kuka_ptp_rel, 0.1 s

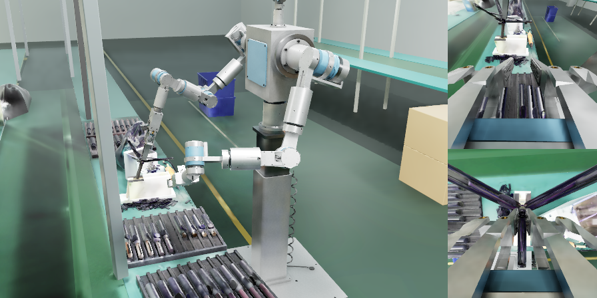R joints 139 -94 -108 -71 6 101 20, 545 -167 206, 32 0 -95, -2 -100 0, 12. L joints -109 -75 109 -76 -78 79 83, 463 149 193, -1 -86 -50, -100 1 1, 34. Torso joints 166. Base. Camera 777 1717 920, -29 -89 -34, -95 31 0

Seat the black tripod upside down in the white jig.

R: PTP_REL {A1 -0.05, A2 0.00, A3 -0.04, A4 0.14, A5 0.01, A6 -0.29, A7 -0.01}
R: GRIP(0.0)
L: GRIP(36.3)
